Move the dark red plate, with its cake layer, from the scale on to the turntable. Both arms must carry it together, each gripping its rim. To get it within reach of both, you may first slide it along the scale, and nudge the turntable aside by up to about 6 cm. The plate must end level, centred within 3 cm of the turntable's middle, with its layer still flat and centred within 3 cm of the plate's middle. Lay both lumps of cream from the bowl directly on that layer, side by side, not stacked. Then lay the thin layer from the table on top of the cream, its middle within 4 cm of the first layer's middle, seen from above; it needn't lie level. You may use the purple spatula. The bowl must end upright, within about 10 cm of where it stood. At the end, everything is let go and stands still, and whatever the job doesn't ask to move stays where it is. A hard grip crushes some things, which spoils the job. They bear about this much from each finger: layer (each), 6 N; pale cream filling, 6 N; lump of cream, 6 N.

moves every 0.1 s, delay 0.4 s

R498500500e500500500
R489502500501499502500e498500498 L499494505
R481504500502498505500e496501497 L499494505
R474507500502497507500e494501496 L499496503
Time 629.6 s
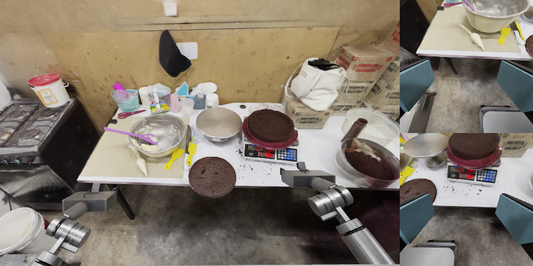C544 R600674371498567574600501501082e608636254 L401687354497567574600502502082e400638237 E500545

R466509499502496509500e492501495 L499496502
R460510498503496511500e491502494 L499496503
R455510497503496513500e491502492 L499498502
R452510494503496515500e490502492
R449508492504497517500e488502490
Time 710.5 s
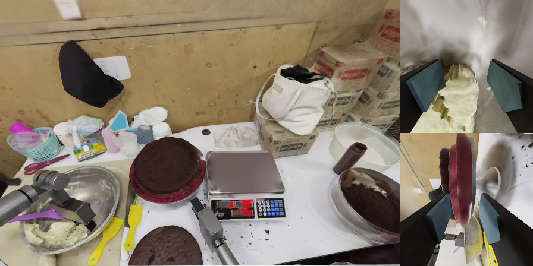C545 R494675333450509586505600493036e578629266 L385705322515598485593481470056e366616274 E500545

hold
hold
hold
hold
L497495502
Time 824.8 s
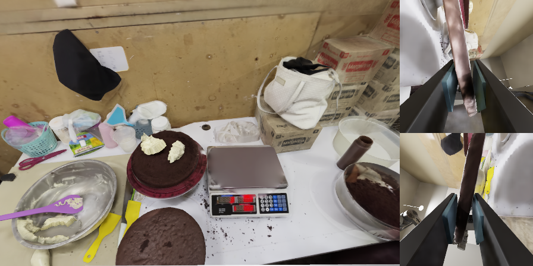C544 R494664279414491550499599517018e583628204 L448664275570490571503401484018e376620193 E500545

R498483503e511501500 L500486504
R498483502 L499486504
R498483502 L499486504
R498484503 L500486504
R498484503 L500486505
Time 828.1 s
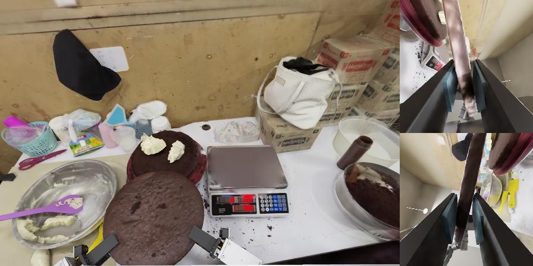C544 R493629293414491550499599517018e597631209 L447629289570490571503401484018e368610187 E500545

R500500506 L500500506
R499500512 L499500512
R499499514 L499499515
R499499511 L500499511
R499500511 L499499511
R499500513 L499500513e505508507
R499499514 L499500514e506509507
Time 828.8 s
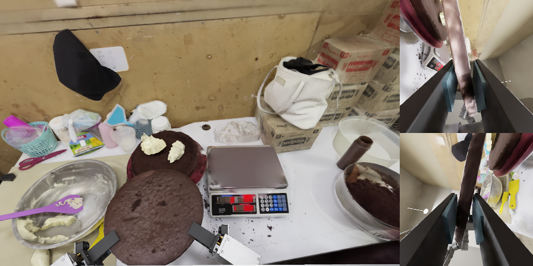C544 R493629296414491550499599517018e597632212 L447629292570491571503401484018e368612189 E500545

R499499514 L499499514
R499500514 L499499514
R499500515 L499499514
R499499514 L499499514
R499499514 L499499514
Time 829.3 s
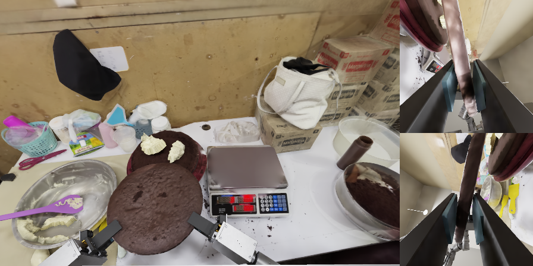C544 R492629303414491550499599517018e597634219 L446629299570491571503401485018e368616193 E500545

R499500514 L499500514
R499499515 L499500514
R499499515 L499500514e504507510
R499499514 L499499515e505507510
R499499514 L499499515
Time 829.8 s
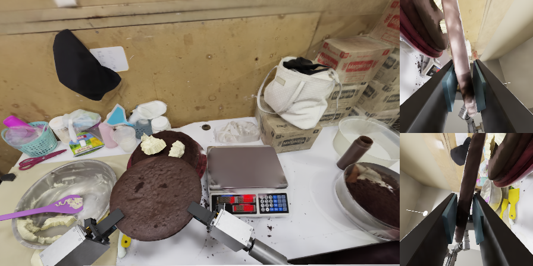C544 R491629310414491550499599517018e596635226 L445630306570491571503401484018e368619199 E500545

R499499514 L499499514
R499500511 L499499510
R499500511 L499499510
R499499513 L499500513
R499499514 L499499515
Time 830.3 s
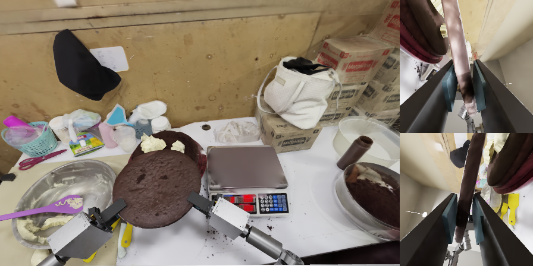C544 R491629318414491550499599517018e595636233 L445630314570491571503401484018e368623205 E500545

R499499514 L499499514
R499499514 L499499514
R499499514 L499500514
R499500515 L499499514e504505512
R499500511 L500499511e505504508
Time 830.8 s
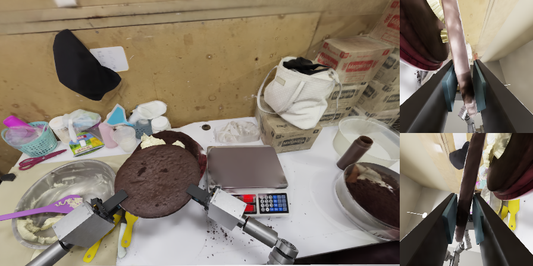C544 R490629324414491550499599517018e594636239 L444630320570491571503401484018e368625211 E500545

R499499510 L500499511
R499499513 L499499513
R499499515 L499499514
R499499514 L499500514
R499499514 L499500514
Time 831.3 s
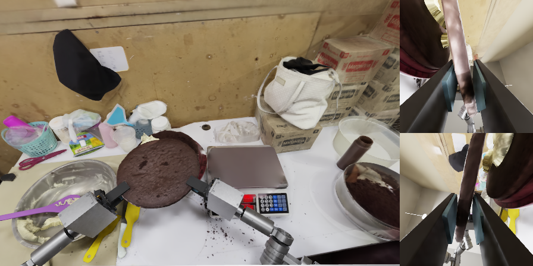C544 R490629331414491550499599517018e593635245 L443630327570491571503401484018e368627217 E500545

R499499515 L499499514
R499499515 L499499514
R500499510 L499499511
R500499510 L499499511
R499500513 L499499513
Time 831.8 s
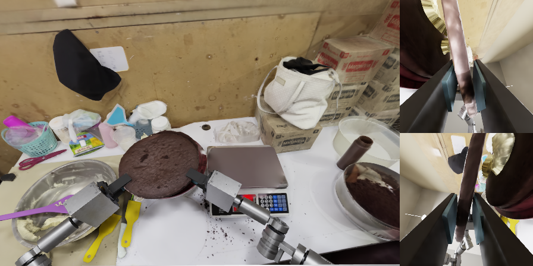C544 R489629338414491550499599517018e591634252 L443630334569491571503401484018e368628224 E500545

R499499515 L499499514
R499499514e501495516 L499500514
R499499514e501494516 L499499514
R499499515 L499499514
R499499515 L499499514
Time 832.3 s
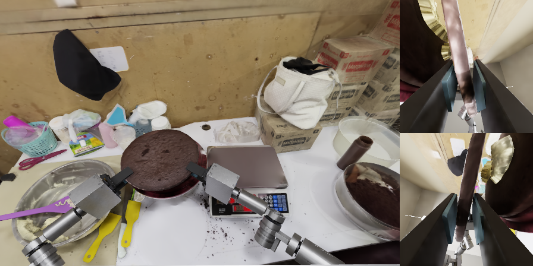C544 R489629345414491550499599517018e590633258 L442630341570491571503401484018e368628231 E500545

R499499510 L499499511
R499499510 L499499511
R499500513 L499500513
R499499514 L499499514
R499499514 L500499513
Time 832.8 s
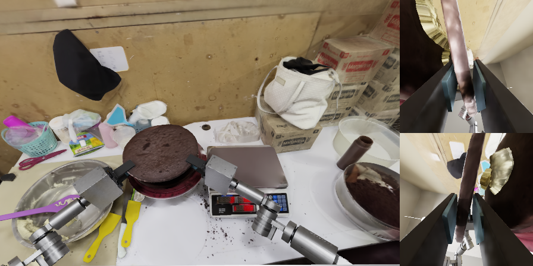C544 R488629352414490550499599517018e588630265 L442630348570491571503401484018e368629238 E500545

R499499513 L500499512
R499499511 L499499512
R499499510 L499499510
R499501508 L500501508
R500503507 L500503506
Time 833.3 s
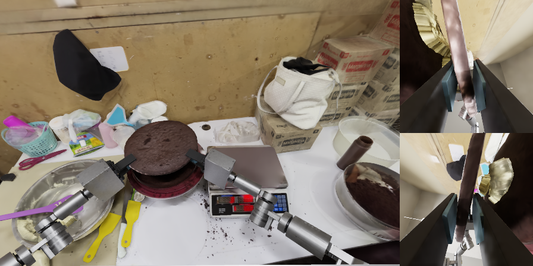C544 R488629358414490550499599517018e586628270 L441630354570491571503401484018e368628243 E500545

R500504506e501495508 L499504506
R499504505499500500500e501495508 L499504505
R499503503 L500502504499500500500
R500502502 L500503502
R500504501 L500504500
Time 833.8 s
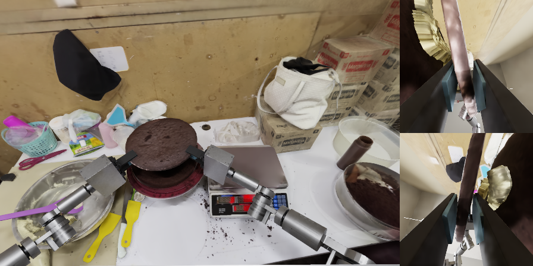C544 R487630363414490550498599517018e584626273 L441631358570490571503401484018e369628247 E500545

R500504500499500500500 L500504500499500500500
R500504500 L500505500
R500503500 L500504500499500500500
R500503500 L500503500
R500502500499500500500 L500502500
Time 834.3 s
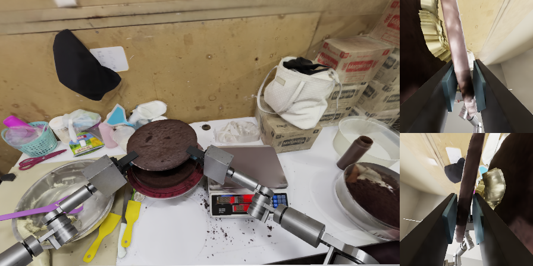C544 R487632364414491550499599515018e584625275 L441634359570492571503401486018e369628249 E500545

R500502500 L500503500499500499500
R500502501 L500503501
R500503501e504498504 L500502501
R500502500e505498504 L500502500
R500503499499500499500 L500502500
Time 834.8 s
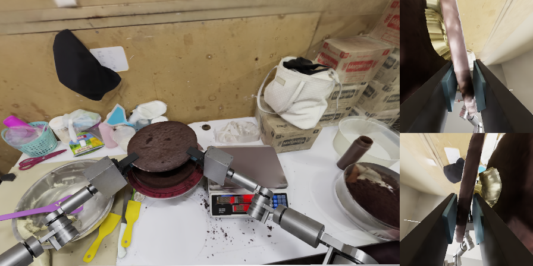C544 R488634364414491550498599514018e584624275 L441635359570492571502401487018e370628249 E500545

R500503500 L500503500499500500500
R500502500 L500503500
R500502500 L500502500
R500502500 L500503500
R500502500 L500503500499500500500
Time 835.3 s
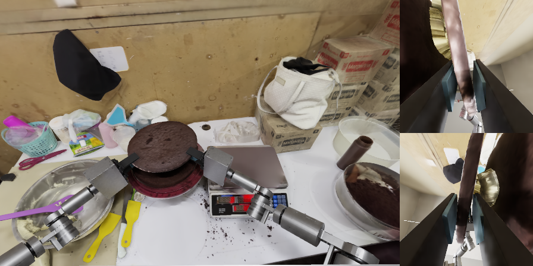C544 R487635364414492551498599513018e584624276 L441636359570492571502401487018e370629249 E500545

hold
hold
hold
hold
R500500500499500500516 L500500500499500500516
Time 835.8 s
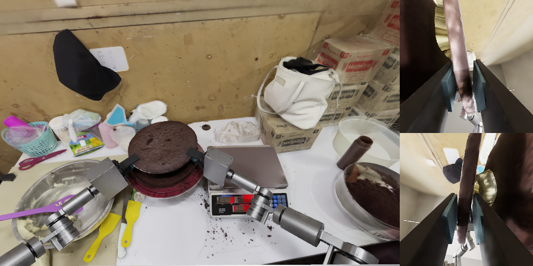C544 R487635364414492551498599513018e584624276 L441638359570492571502401487018e370629249 E500545

R500500500499500500516 L500500500500500500516
R500501501500500500506 L500499500500500500506
hold
hold
hold
R505500497 L496500496
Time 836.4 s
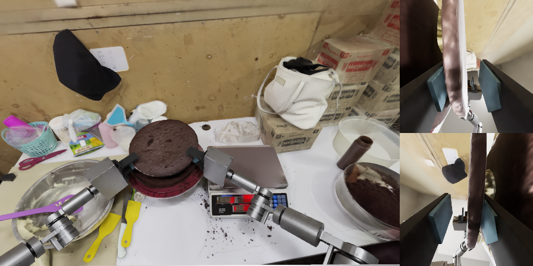C544 R487636364414492551498599513034e584624276 L441638359570493571502401488034e370628249 E500545

R510500494 L492500491
R510501494 L493501492
R510500495 L492501493
R511500494 L490500491
R512501493 L490500490
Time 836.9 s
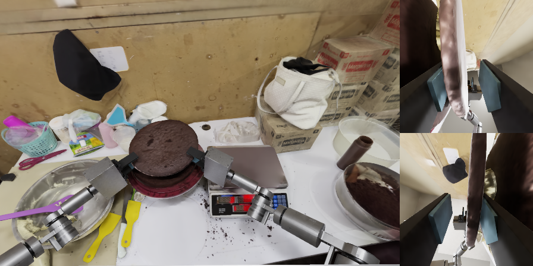C544 R489636363414492551498599513034e586625275 L440637358570493571502401488034e369628248 E500545

R512501493 L491500490
R512501494 L491501491
R509501496 L493501494
R508497496 L494496494
R508492495 L493492493
